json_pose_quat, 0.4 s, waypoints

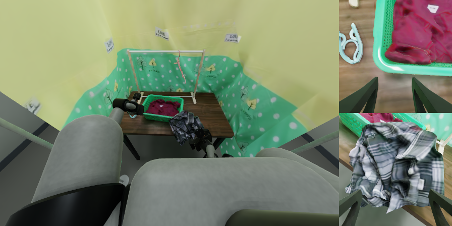R 379 -103 139, 87 32 -37, 44 -85 31, 89. L 568 269 160, 61 -9 -79, -16 -99 0, 44. Base. Camera 63 58 661, 69 -1 -72, -1 -100 0
{"right": {"position": [0.379, -0.103, 0.139], "rotation": [0.004, -0.779, -0.277, -0.563], "gripper": 0.089}, "left": {"position": [0.568, 0.269, 0.160], "rotation": [0.024, 0.943, -0.075, 0.325], "gripper": 0.044}, "base": [0.000, 0.000, 0.000]}

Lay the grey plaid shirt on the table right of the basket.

{"right": {"position": [0.380, -0.100, 0.138], "rotation": [-0.007, -0.775, -0.276, -0.568], "gripper": 0.090}, "left": {"position": [0.568, 0.269, 0.161], "rotation": [0.024, 0.942, -0.075, 0.325], "gripper": 0.045}}
